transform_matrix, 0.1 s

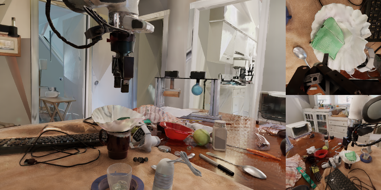R 525 90 211, 6 9 -99, 33 94 10, 75. Camera 173 -394 249, 67 73 -9, 74 -67 4
matrix: -0.941 0.334 0.057 0.525 0.338 0.937 0.087 0.090 -0.025 0.101 -0.995 0.211; gripper: 0.075

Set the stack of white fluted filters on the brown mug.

matrix: -0.942 0.333 0.039 0.520 0.336 0.935 0.113 0.094 0.001 0.120 -0.993 0.211; gripper: 0.084
